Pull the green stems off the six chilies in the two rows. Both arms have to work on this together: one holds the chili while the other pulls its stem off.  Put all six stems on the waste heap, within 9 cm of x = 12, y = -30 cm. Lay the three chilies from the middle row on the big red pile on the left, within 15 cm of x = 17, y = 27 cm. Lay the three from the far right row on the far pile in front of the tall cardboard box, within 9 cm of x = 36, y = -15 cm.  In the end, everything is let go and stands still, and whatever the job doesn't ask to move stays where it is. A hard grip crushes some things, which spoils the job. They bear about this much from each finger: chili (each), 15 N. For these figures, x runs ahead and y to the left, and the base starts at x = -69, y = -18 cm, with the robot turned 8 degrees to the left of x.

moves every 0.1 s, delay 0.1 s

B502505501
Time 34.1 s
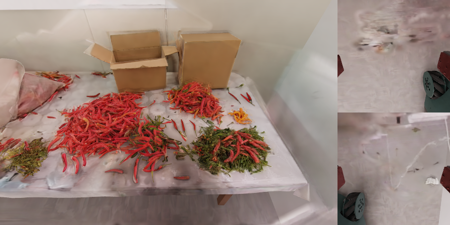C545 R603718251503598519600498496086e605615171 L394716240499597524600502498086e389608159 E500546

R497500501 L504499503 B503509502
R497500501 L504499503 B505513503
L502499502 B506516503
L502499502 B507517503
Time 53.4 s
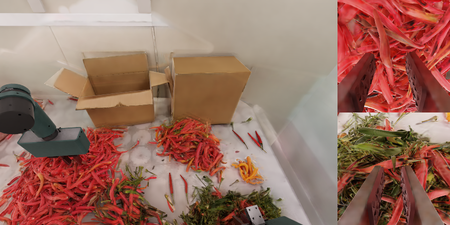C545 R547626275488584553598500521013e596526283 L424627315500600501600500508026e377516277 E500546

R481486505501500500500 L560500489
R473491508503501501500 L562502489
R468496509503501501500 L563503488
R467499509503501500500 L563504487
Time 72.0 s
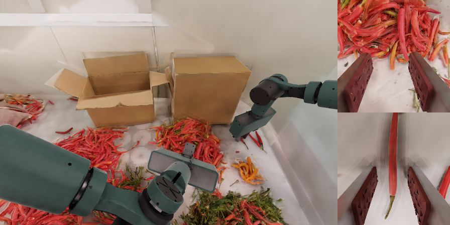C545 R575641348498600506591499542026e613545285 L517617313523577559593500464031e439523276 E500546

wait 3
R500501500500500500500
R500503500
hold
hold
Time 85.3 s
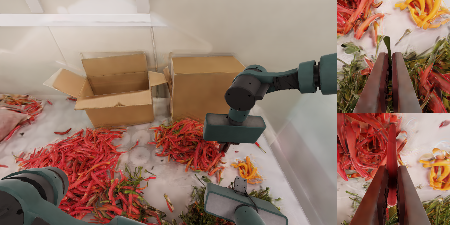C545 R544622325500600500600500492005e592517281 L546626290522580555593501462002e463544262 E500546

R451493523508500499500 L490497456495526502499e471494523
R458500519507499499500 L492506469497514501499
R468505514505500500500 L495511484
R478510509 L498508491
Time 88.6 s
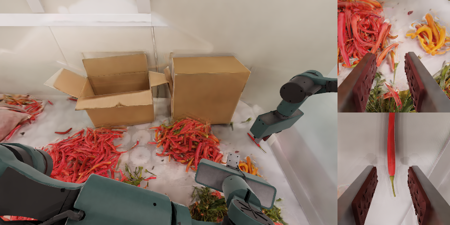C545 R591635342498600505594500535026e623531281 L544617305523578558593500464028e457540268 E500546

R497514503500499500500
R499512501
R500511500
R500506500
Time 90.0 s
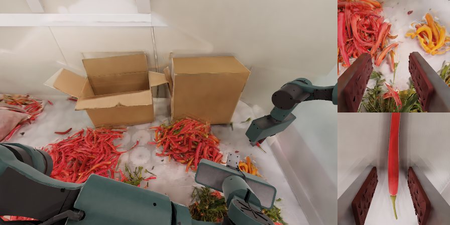C545 R590642343498600505593500536026e622537282 L544617305523578558593500464032e457540268 E500546

R500500500500499500482
R501501499500500500493
hold
L500501500
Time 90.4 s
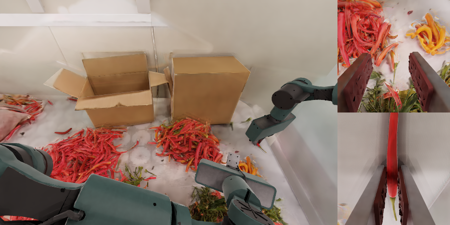C545 R590642344498600505593500536008e622537282 L544617305523578558593500464032e457540268 E500546

L501501500
R500492500500503500500 L501502501
R500483500500506500500 L502503502
R491473495499512500500 L503505503501499499500
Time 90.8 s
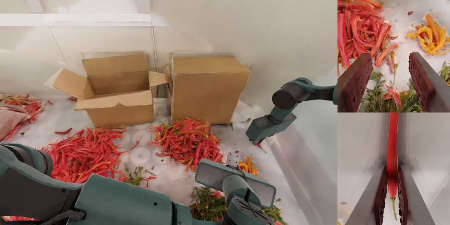C545 R590640343499600505594500533008e622536282 L544618305523578559593500464032e457541267 E500546

R483468490499518500500 L503506503
R469479481499522500500e482470498 L504506503502500500500
R456489473498525500500e473473499 L504506503
R452492471499525500500 L503505502
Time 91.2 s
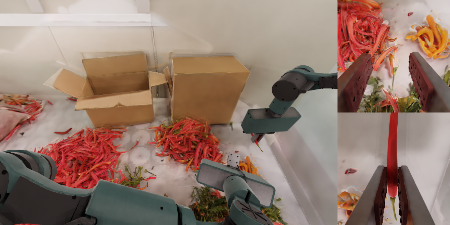C545 R580630337500600503600500502008e618526281 L545620307523577560593500464032e459543266 E500546

R451494470499524500500 L502504502501500499500
R453495471499523501500 L502503501
R454494472499522501500 L501502501
R467496479499516500500 L503509507
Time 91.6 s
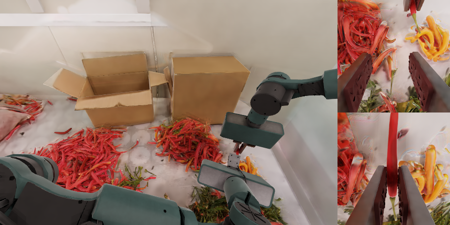C545 R560628325500600501593501464008e606519281 L546621307523576561593500465032e460544266 E500546

R478497486499509500500 L505516513
R490499494499504500500 L505517513
R497500499 L504515510
L502508504
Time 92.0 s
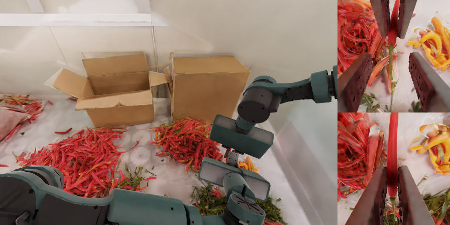C545 R552627320500600500588500453008e599516280 L548627312523575561594500465032e461549264 E500546

L501503501
hold
hold
hold
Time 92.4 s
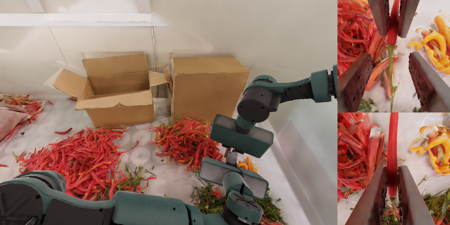C545 R552627320499600500588500453008e599516280 L548628313523575561594500465032e462551263 E500546

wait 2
L499501497498496500468
L498502495496493501468
L499502496497495501482
L500501498
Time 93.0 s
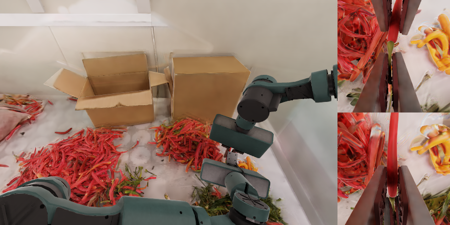C545 R552627320499600500588500453008e599516280 L548628313519577560595499470002e464552261 E500546

hold
hold
L499501495
L498500489
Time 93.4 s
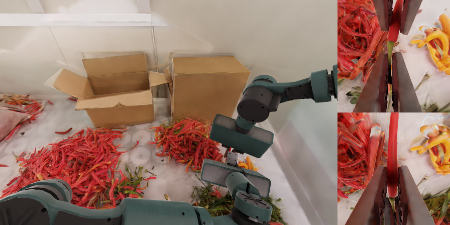C545 R552627320499600499588500453008e599516281 L548629312519578560596499471002e464552261 E500546

R493495504 L496497484
R485489508 L495494481
R468484517502498499500 L493491470499506501499
R456482525504495498500 L491491459498511501499
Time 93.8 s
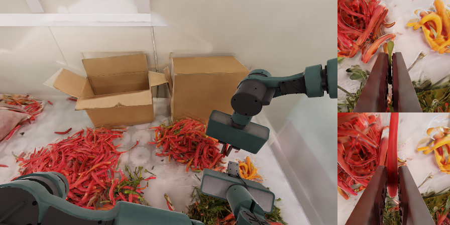C545 R547623323500600500589500454008e595517281 L546628302520579558595500469002e462548263 E500546

R453490524506491498500 L489492453497517502499
R457500522508490497500 L489495449495522503499
R470509514505494498500 L491499457495519502499e479495515
R483514508 L493501468497515501499e485501510
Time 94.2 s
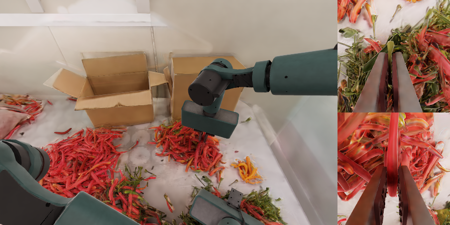C545 R529621333503600509593501464008e578523280 L541626282531583547584500446002e455541269 E500546

R492510503 L495507478498508501499
R498503500 L497511487
L499507494
L500501498
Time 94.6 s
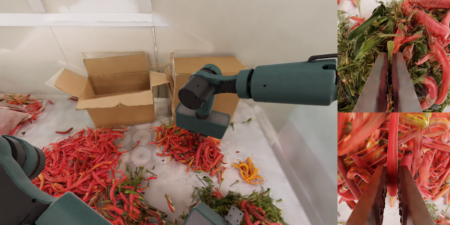C545 R527624335503599510593501464008e574527280 L539628274535584542578499437002e452541272 E500546

hold
hold
R500500500500500500512 L500500500500500500523
R500500500500500500512 L500500501500500500523
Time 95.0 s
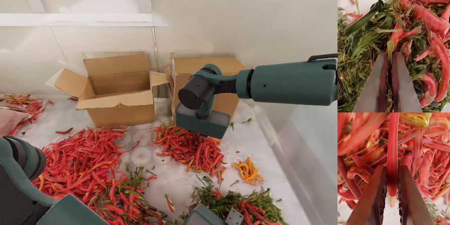C545 R527624335503599510593501464011e574527280 L539628273534584542577500437007e452541272 E500546

R500494500500500500505 L500493500500500500512
R500489500 L500486500
R500478500 L501483501
R500470500 L500483500
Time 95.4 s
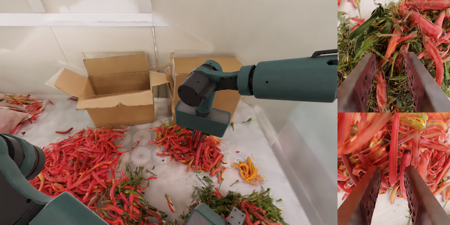C545 R527620335503599510593500464020e574525280 L540625273535584542578499437024e452540272 E500546

R500475501 L500490500
R500485500
R500492500e495493496
R500498501e495496497
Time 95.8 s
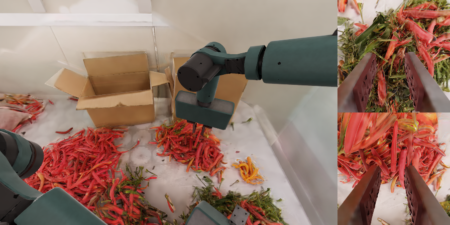C545 R527612335503599510594500465020e574520279 L540621273535584541578499437024e451538272 E500546

hold
hold
hold
hold
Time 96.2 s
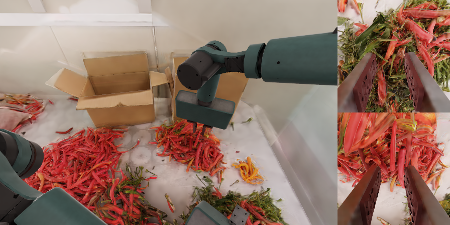C545 R527612335503600509594500465020e573520278 L540621273535584541578499437024e451538272 E500546

hold
hold
hold
hold
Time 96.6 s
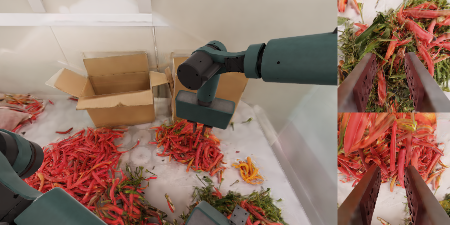C545 R527612335503600509594500465020e573520278 L540621273535584541578499437024e451538272 E500546

hold
hold
hold
hold
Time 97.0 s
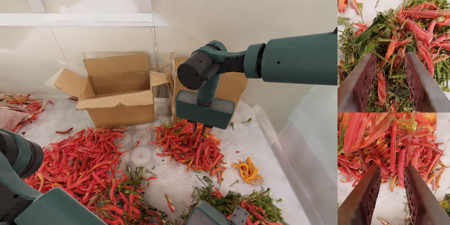C545 R527612335503599509594500465020e573520278 L540621273535584541578499437024e451538272 E500546

hold
hold
hold
hold
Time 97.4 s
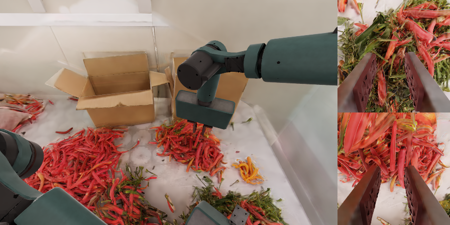C545 R527612335503599509594500465020e573520278 L540621273535584541578499437024e451538272 E500546

done
